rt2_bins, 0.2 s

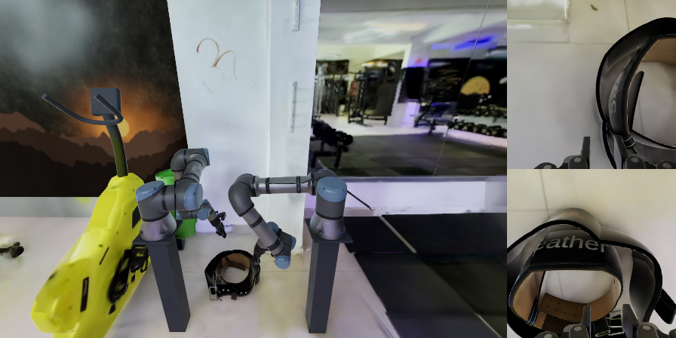R 219 -37 238, 12 37 -92, -99 2 -12, 33. L 483 189 227, -10 -46 -88, -100 3 10, 25. Camera -740 -78 1212, 94 2 -34, 2 -100 -2

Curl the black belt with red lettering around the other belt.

0 132 121 128 128 128 128 162 129 130 131 128 128 128 184
